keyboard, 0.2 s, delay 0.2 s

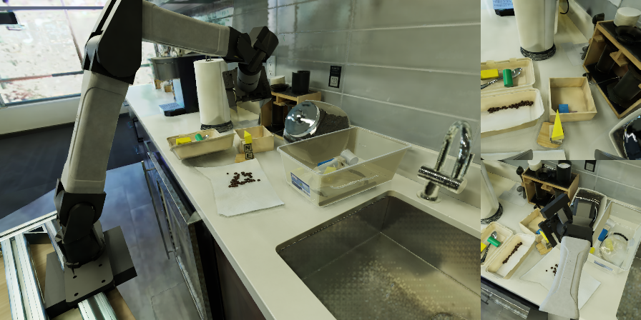R 13 204 756, -7 54 84, 98 -10 14, 73. Camera 418, -3 45 89, 100 6 0

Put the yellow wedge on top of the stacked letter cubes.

-
